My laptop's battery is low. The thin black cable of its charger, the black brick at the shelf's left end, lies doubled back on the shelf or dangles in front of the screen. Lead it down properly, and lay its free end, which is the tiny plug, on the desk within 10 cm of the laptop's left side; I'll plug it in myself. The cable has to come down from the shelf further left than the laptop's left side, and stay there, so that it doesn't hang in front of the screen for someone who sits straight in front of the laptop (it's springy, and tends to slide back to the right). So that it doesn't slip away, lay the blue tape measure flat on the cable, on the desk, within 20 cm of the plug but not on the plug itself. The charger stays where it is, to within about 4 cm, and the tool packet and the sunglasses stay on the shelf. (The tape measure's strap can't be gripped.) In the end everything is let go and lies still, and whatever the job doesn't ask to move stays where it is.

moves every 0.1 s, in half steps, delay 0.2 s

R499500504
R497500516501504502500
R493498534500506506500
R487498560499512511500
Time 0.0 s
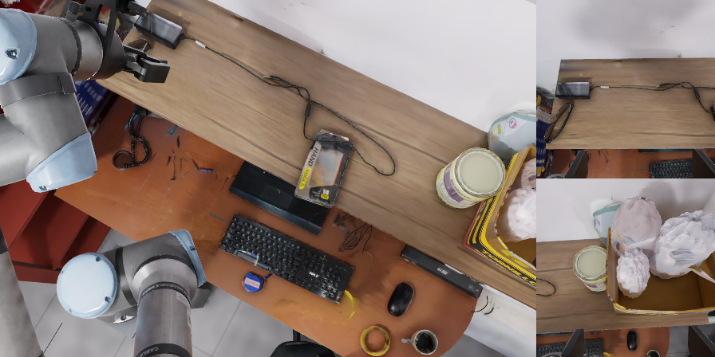C576 R615683262523588542587501450087 L453683346523588542588500453087

R479496586500518517500
R469500614499522522500
R459504639498528526500
R448512662497532528500
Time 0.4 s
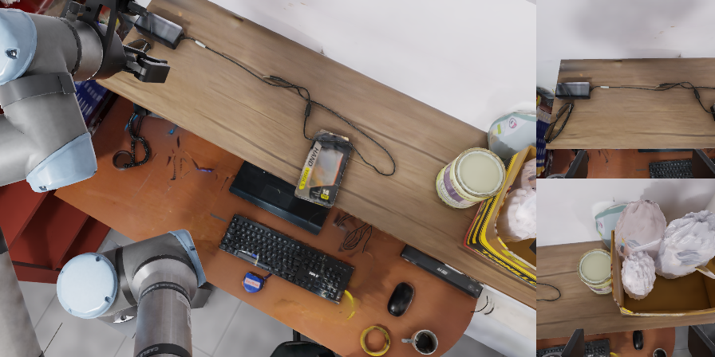C576 R613683268521589541584504446087 L453683346523588542588500453087

R434520683496538531500
R420532703494542532500
R404546719493546534500
R389562731493550534500
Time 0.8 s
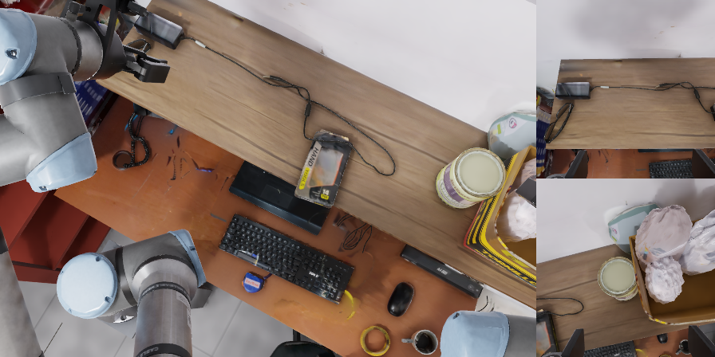C576 R608684286516591537575513436087 L453683346523588542588500453087

R409552679494538525500
R396566684492542526500
R380582687489544525500
R356606704486550528500
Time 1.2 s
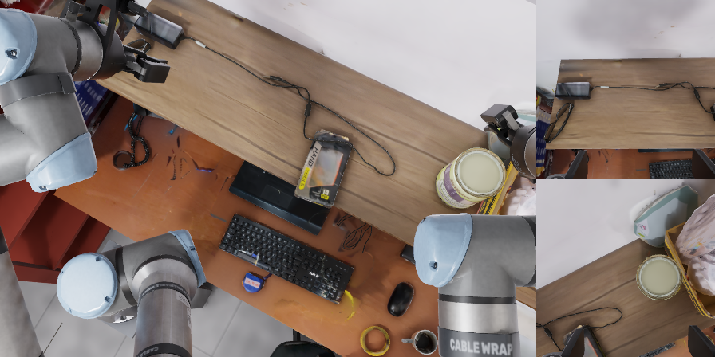C576 R596691311510594532560520422087 L453683346523588542588500453087

R381590664488540521500
R363608668488544521500
R349626668486546520500
R376602631488538515500
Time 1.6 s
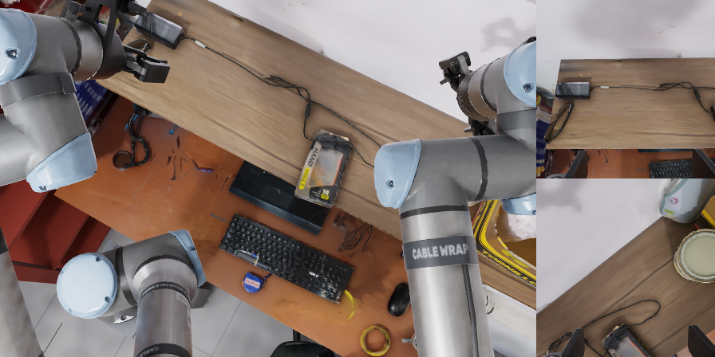C576 R582701333506596526542521412087 L453683346523588542588500453087

R355624639486542515500
R340644637486546515500
R370618608487536513500
R352640610487540511500
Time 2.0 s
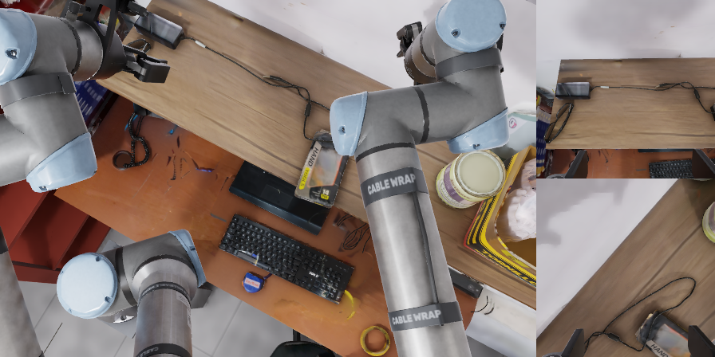C576 R566714350503598520525518405087 L453683346523588542588500453087

R340656606484544510500
R322678604484548510500
R356644579486538507500
R353652570487538506500
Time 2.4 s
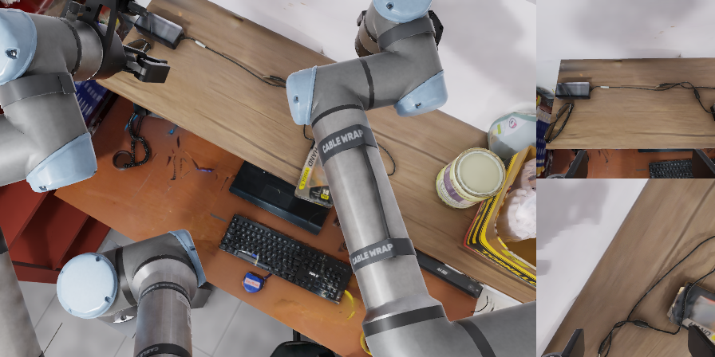C576 R548731364501599514507514401087 L453683346523588542588500453087

R356654560487538505500
R351664553486538503500
R353666546486538503500
R362658537488536502500
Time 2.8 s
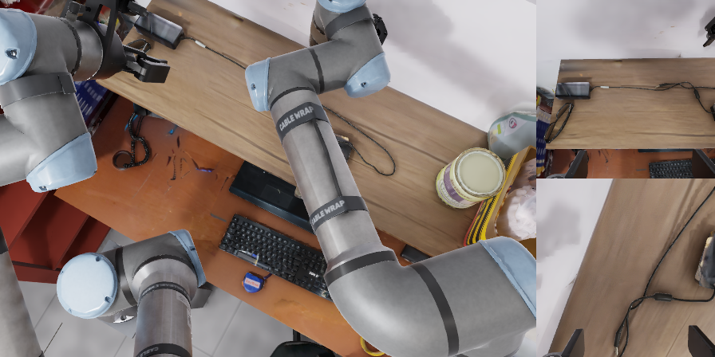C576 R530750373500600508490508401087 L453683346523588542588500453087

R380638526488532502500
R403614519492526501500
R430584511494518500500
R456554507496512499500
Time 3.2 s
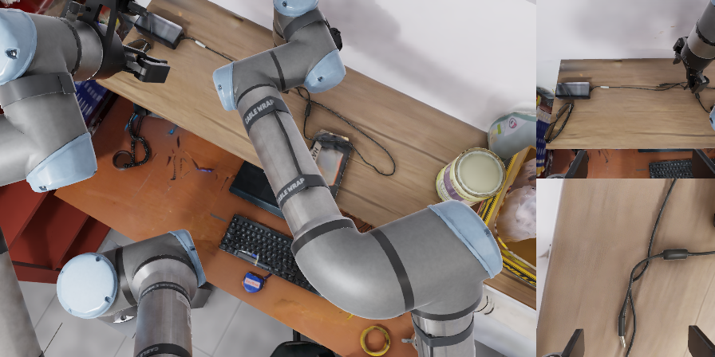C576 R514768378500600502475502403087 L453683346523588542588500453087

R473532503498506501500
R486516503
R492508501
R494504502
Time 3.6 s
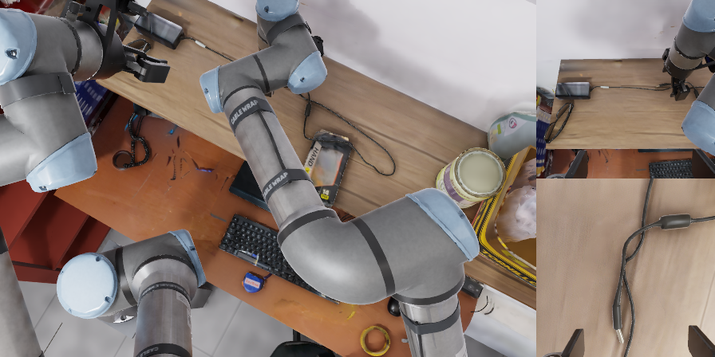C576 R508776379500600500469500405087 L453683346523588542588500453087

R496502501
hold
hold
hold
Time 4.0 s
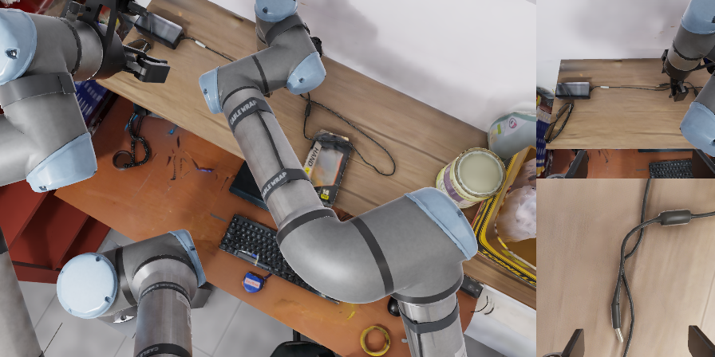C576 R507777379500600500469500405087 L453683346523588542588500453087

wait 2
R502506506499500498460
R503510509499500498460
R505514513499498498460
R507514514
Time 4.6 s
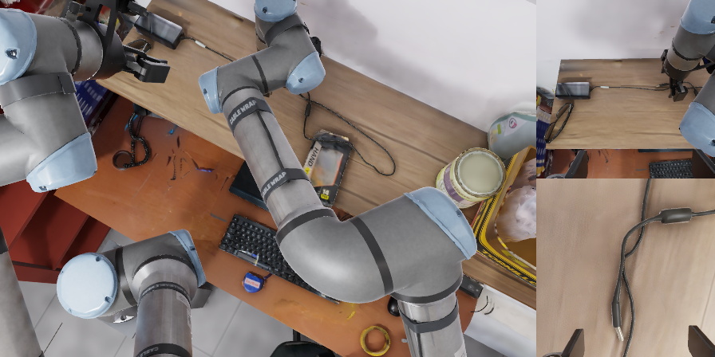C576 R507777380500600500469500405087 L453683346523588542588500453087

R507514514500498500460
R509514514500500500468
R508512512500500500483
R506512513500500500486
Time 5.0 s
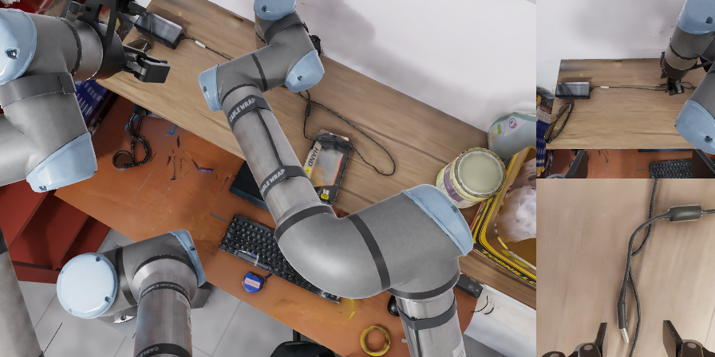C576 R507779381500600500470500405049 L453683346523588542588500453087

R506510511500500500490
R506510511
R505508509
R505508509
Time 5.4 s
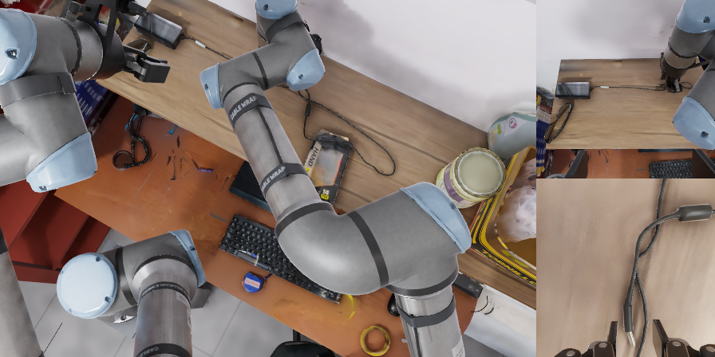C576 R508780383500600500470500405033 L453683346523588542588500453087

R504508507
R504508507
R504506505
R504506505
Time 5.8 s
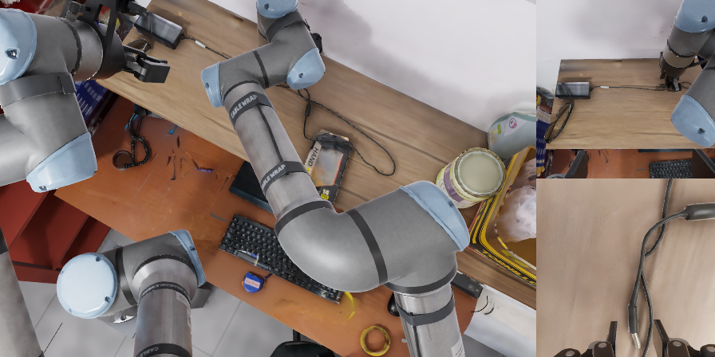C576 R508781384500600500470500405034 L453683346523588542588500453087

R504506505498498501500
R504506505
R504506505
R506506504
